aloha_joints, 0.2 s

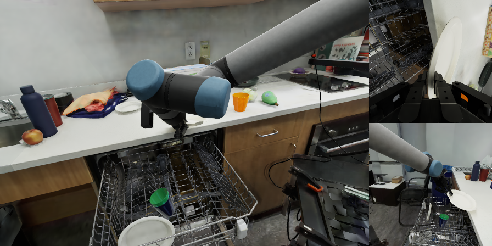R joints -179 -58 87 -124 -135 -20, 683 -28 88, 8 -70 -71, 29 -66 69, 10. Camera 444 457 366, 39 -80 -45, -91 -41 -7
[-3.124, -1.017, 1.517, -2.161, -2.354, -0.346, 0.12]

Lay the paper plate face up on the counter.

[-3.206, -1.004, 1.588, -2.402, -2.318, -0.550, 0.12]
